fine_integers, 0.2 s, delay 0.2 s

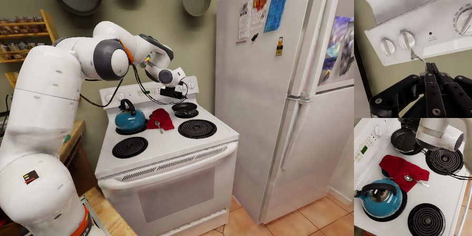R 825 252 252, 81 52 -28, -46 85 26, 3. Camera 39 -435 462, 67 60 -43, 64 -77 -9
82549,25223,25204,-2867,18723,5861,293

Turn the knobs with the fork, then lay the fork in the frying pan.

84048,26396,24530,-2687,18749,5713,36
